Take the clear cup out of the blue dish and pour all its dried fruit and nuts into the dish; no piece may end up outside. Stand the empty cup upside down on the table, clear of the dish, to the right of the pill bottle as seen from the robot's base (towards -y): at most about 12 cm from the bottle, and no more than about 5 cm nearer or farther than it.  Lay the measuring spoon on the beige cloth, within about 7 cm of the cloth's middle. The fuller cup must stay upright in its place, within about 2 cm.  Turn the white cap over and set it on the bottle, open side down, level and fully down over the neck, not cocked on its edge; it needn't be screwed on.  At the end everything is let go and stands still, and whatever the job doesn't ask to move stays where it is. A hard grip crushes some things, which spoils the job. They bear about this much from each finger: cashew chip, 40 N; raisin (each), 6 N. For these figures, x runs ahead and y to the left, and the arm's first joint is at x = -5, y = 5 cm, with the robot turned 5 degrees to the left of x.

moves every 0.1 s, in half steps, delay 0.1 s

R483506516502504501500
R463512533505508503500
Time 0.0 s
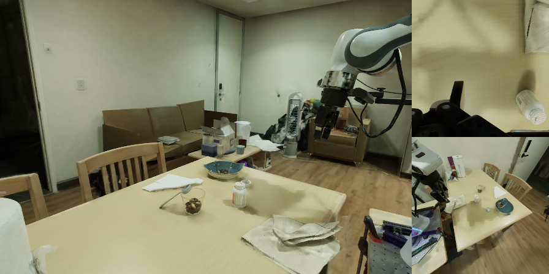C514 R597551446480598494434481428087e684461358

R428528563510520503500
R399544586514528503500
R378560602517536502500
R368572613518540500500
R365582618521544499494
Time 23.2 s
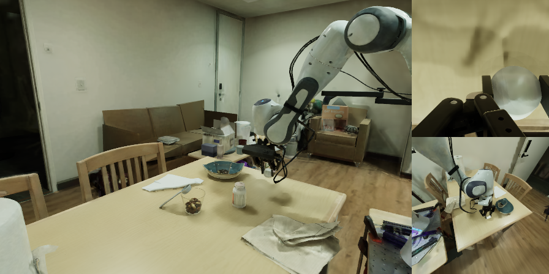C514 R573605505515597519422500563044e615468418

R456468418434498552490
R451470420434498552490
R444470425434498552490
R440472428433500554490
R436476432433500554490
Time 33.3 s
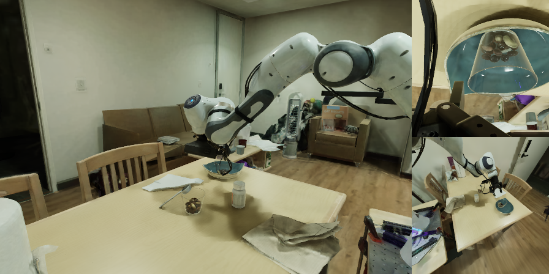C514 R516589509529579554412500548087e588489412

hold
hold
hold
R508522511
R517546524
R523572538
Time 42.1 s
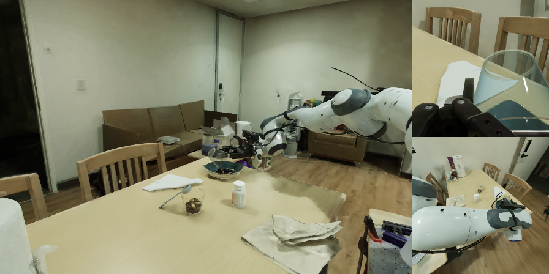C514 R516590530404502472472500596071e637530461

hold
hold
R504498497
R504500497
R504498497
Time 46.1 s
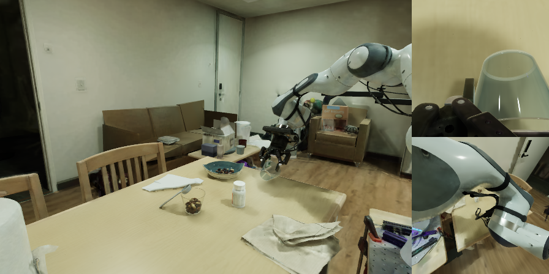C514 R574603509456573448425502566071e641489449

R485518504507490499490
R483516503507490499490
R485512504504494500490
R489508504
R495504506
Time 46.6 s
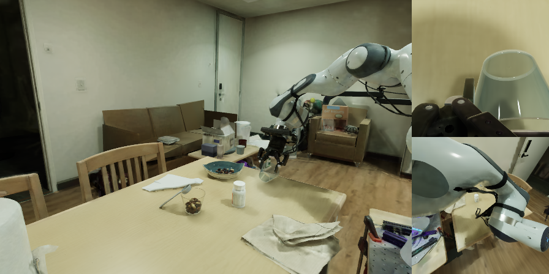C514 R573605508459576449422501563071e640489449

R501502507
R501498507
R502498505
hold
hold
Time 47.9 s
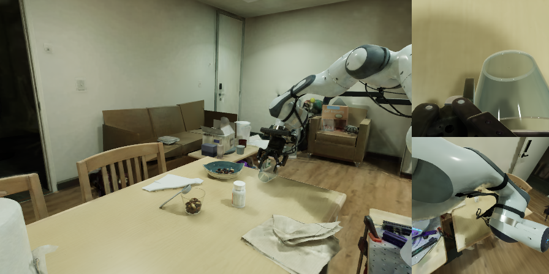C514 R572605509459575449422500563071e640490450

hold
hold
R500498500500500500517
R500498500500500500517
R500498500500500500517
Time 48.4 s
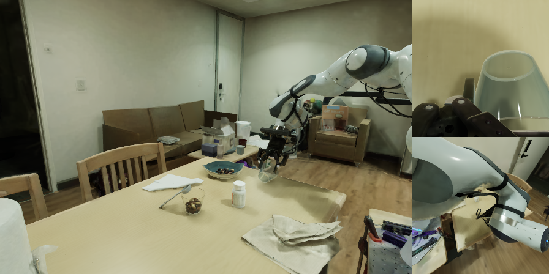C514 R572605509459575448422500562073e640490450

R500498500500500500512
R500482500508500493500
R498466499518500487500
R497460496537500471500
R496458491553502457500
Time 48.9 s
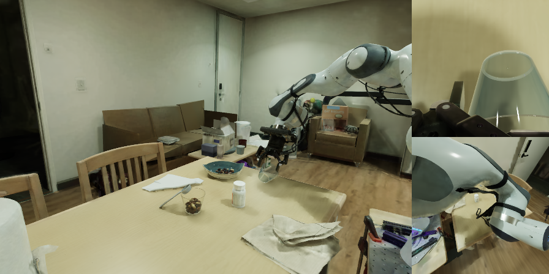C514 R572604510461578451421500562087e639488448

R496466480564502447500
R501472471572502442500
R509482469573502443500
R514490471574504445500
R519498476573504447500
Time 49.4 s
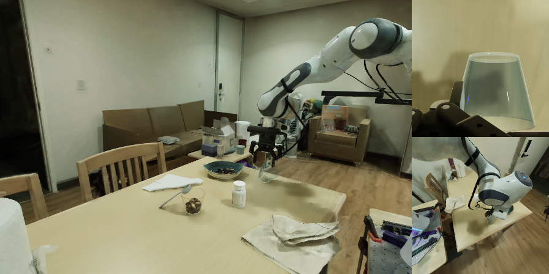C514 R569600511492599486420502561087e628474433

R517504479574504450500
R513510482572502453500
R507514486569502456500
R504518488560500465500
R502524496554500469500
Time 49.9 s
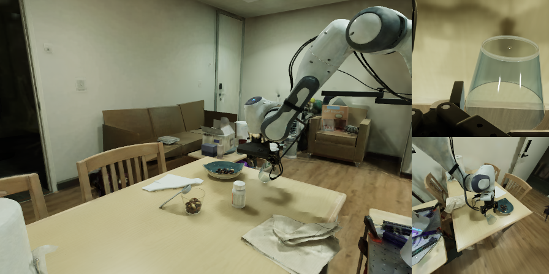C514 R571602509528591532421503562087e614470420

R507530504539502475500
R509534509530502479500
R510538516519500489500
R509538522512500495500
R510538525507500499500
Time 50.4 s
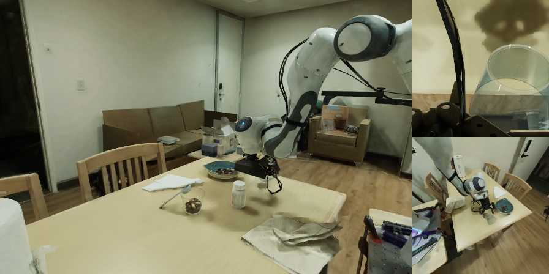C514 R572608508541576550422501562087e604474416

R509536527
R502526519
R494518513
R488510505
R487506503
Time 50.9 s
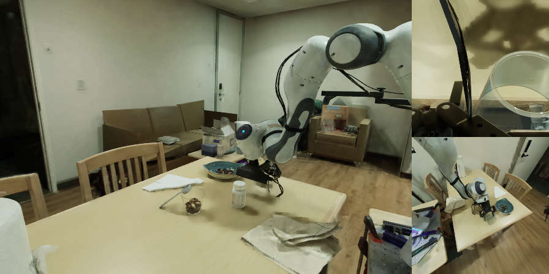C514 R576612511544574552422502563087e601478418

R488506501
R488506501
R491506500
R495504497
R497504496
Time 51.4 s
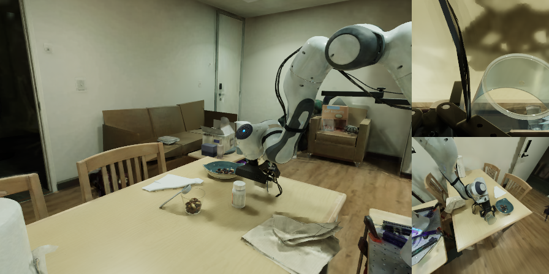C514 R574613512541575552422500562087e600478418

hold
hold
hold
hold
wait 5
R501498498500500500460
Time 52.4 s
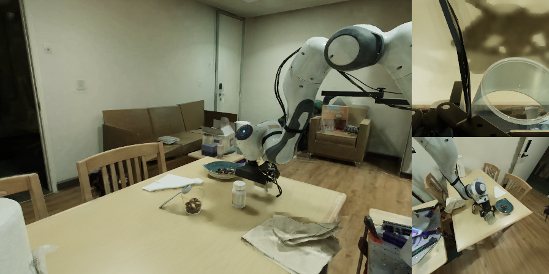C514 R574613512541575552422500562087e600479418

R501498498500500500460
R501498498500500500460
R501498498500500500460
R501498498500500500460
R501498498500500500460
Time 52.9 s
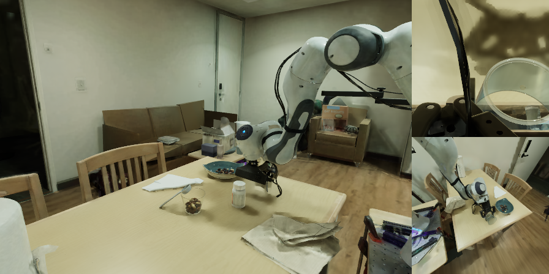C514 R574613512541575552422500562069e600479418

R501498498500500500460
hold
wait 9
R496478496490500506490
R493460492482500513490
R486448479464500527490
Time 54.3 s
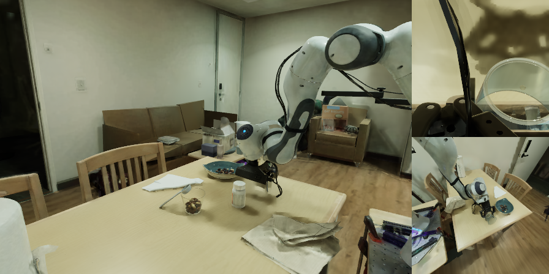C514 R574612511540575552421499562069e602477418

R482442469450500538490
R479444458439500546490
R475448452435498550490
R470458445433498554490
R462468441433496554490
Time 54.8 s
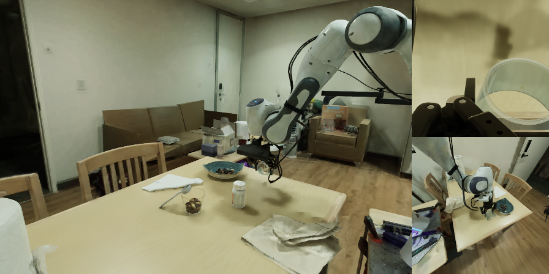C514 R570603506520595524423500563069e615469419

R460476437433496554490
R457482434433496554490
R450484435430496555490
R444484438429496556490
R435488443430498559490
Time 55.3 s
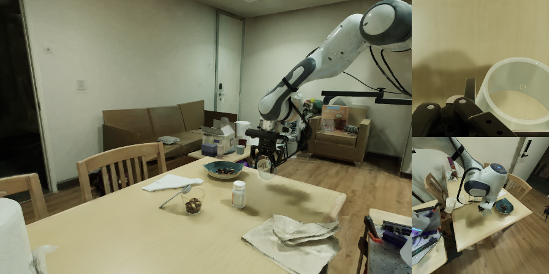C514 R565599493488598483423501563069e627466424

R428494446429498561490
R423502448431498562490
R419506451431500562490
R419510457437500558490
R420512462442502554490
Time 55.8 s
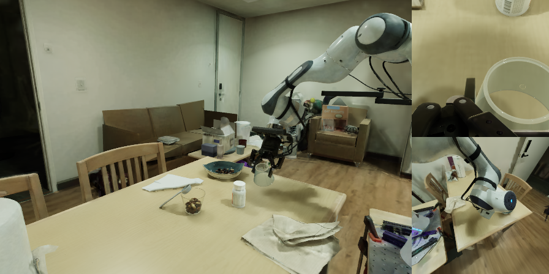C514 R558599479461575447422503562069e633473434

R426516470455502545490
R430518474466502537490
R437516482478504527490
R445514488485504521490
R453512495489504517490
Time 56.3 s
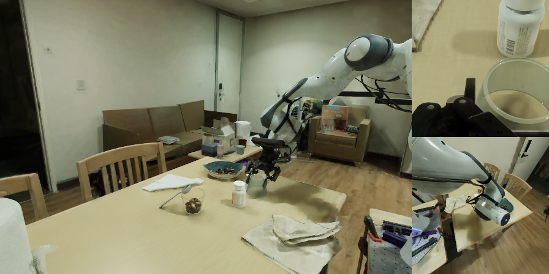C514 R551605470450554432421503561069e634484445

R457516501493504514490
R462510508496506513490
R464504513496506512490
R467502517498506513490
R469502518499506511490
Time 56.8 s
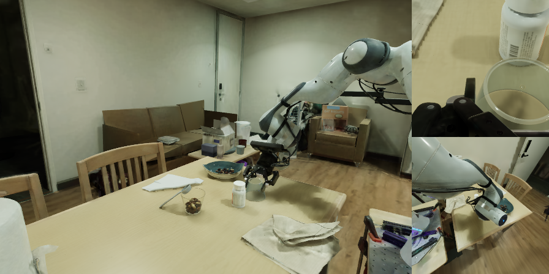C514 R549608468449551431420503561069e633487446

R469502518497506510490
R469502518497506510490
R472502515497504510490
R481500511498502508490
R490500506
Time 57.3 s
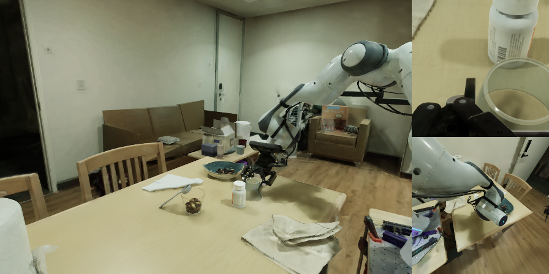C514 R545608469446549432422501562069e633489447

hold
hold
hold
hold
R503500499500500500519
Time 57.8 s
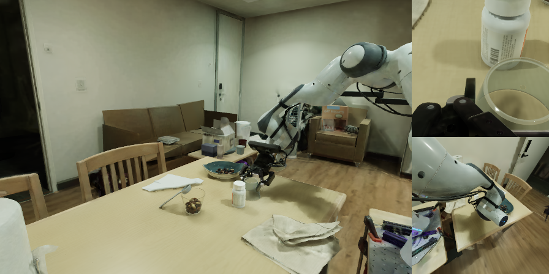C514 R544608470445548432422500562069e633490448

R503500499498500499519
R503500499498500499519
R503500499498500499513
R504496500
R504492502
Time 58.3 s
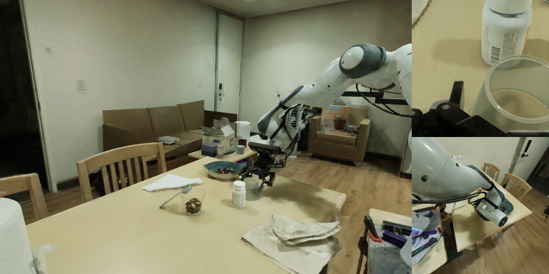C514 R544609470445548431422500562088e633491449

R504492500
R504492500
R505492498
R504492497
R504494497
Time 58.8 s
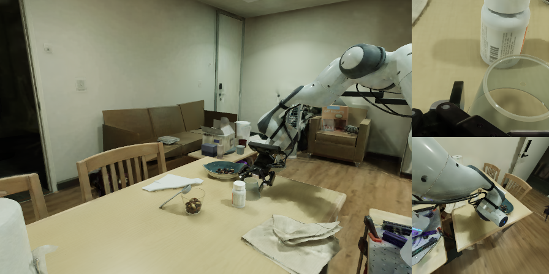C514 R544609470445547431422500562088e633491449

R504494497
R504496497
R504496497
R503474504501502498500
R503452508
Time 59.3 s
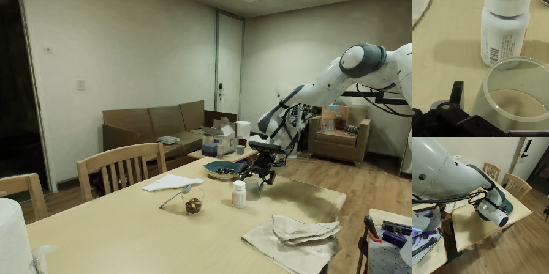C514 R544608470445547431422500562088e633490448

R487428509502520496500
R472412506505538494500
R456414494511558487500
R446424482516570481500
R443440467516576472500
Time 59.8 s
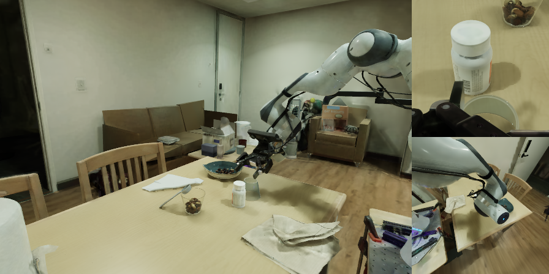C514 R538594474433549444436500577088e633480440

R447452458517578466500
R445462454513578460500
R440466454512578457500
R429468454509576455493
R426472456506570456493
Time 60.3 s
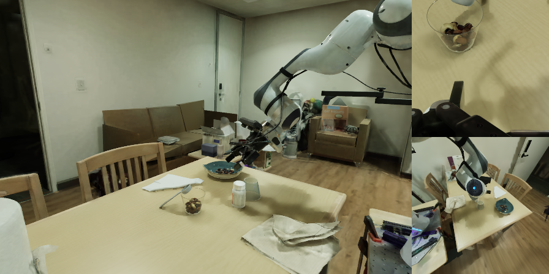C514 R522584469426566484481501598087e628463419

R442480469504552469494
R448492479502534474491
R449502490501524476491
R442508496500520473491
R431506490500520473500
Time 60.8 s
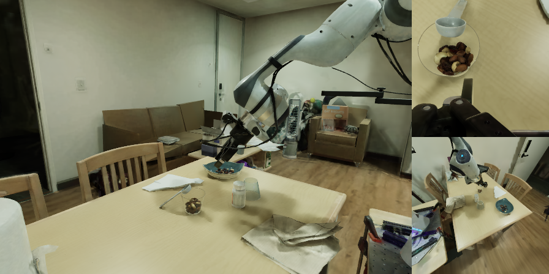C514 R510579462440580504508502600072e620460407

R398512476499514470489
R404518477499508475489
R377530470498504468492
R360560471497502465493
R338582471498500463494
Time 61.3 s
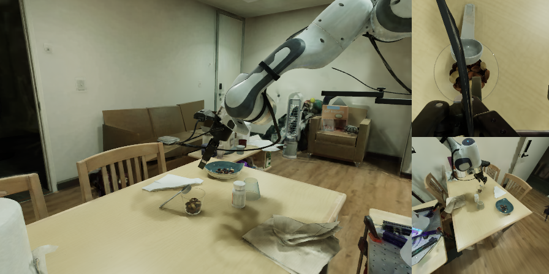C514 R496578455457590505516502599060e610464401

R340610476500498473495
R351632486503498481500e346648495
R380636498505498489500e370638491
R404626504504498496500
R426604501
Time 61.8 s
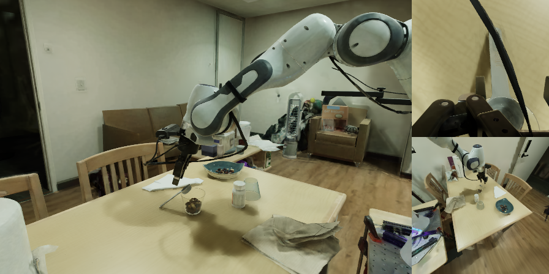C514 R475593449471595504517501599054e590480400

R441584502
R451572505e449578486
R456568503e452574480
R459566497
R462568492502492501500
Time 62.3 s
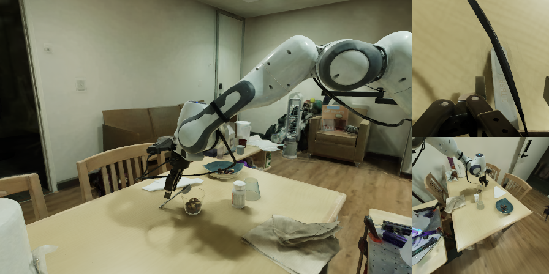C514 R469605450471596505519501598054e581491399

R468554493502492501500
R475542496502492501500
R480530499502494501500
R481524497502494501500
R485524495502494501500
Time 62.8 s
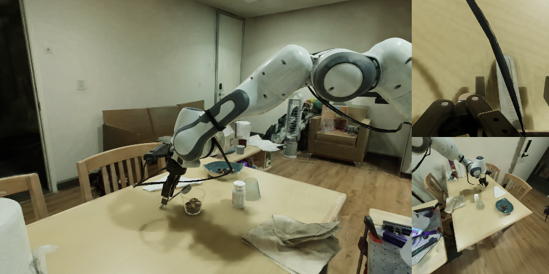C514 R467610450471596505518500598054e578496398

R486524493500494500500
R487524494
R490518497
R495510502
hold
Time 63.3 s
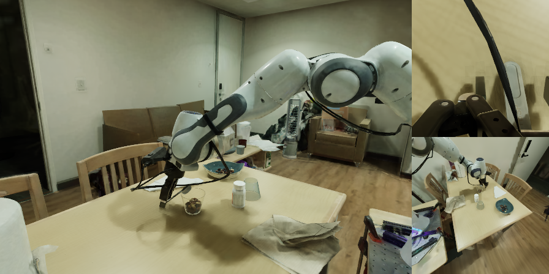C514 R465613449471596505516500599054e577499398

R500496500
R503494499
R503496499
R505498498
R505498498
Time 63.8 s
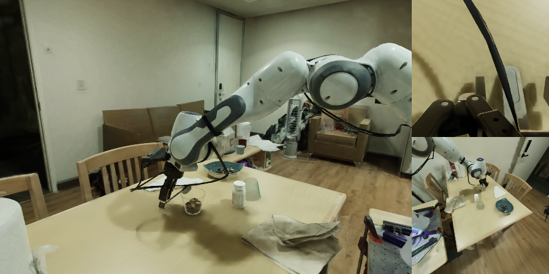C514 R464613449471596505516500599054e576500398

R505498498
R505498498
R505498498
R505498498
R505498498
R505498498
R505498498
R504498497
R504496497
R503496499
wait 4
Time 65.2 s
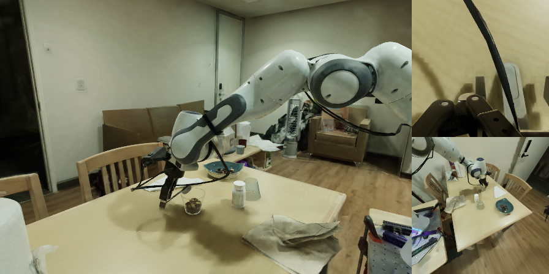C514 R465613449471596505516500599054e577499398

hold
R498502499500500500460
R498500499500500500460
R498500499500500500460
R498500499500500500460
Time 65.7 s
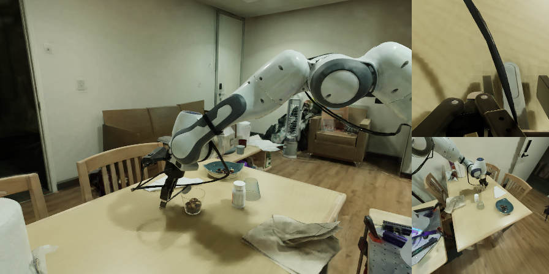C514 R465613449471596505516500599038e577499398

R498500499500500500466
R498500499500500500476
R498500499500500500483
R498500499500500500483
R498500499500500500483
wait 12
R499478502
R500454500
R514418494500496500490
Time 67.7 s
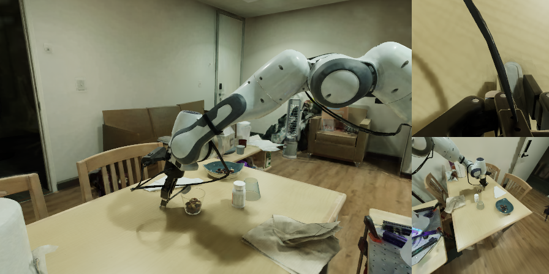C514 R464612449471596504516500599017e577498398

R531390487500492500490
R571384470503472499490e563384469
R606388454504450497490e587366470
R638408435502434496490
R655426423499424497490
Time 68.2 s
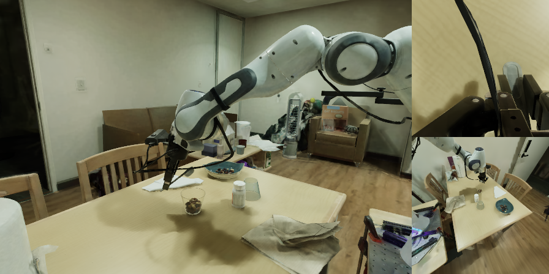C514 R469594446469595501500499600017e585485396

R666444413496418504490
R671454409494416513490
R679466406486420524490
R683472406481426533490
R690482407474440543490
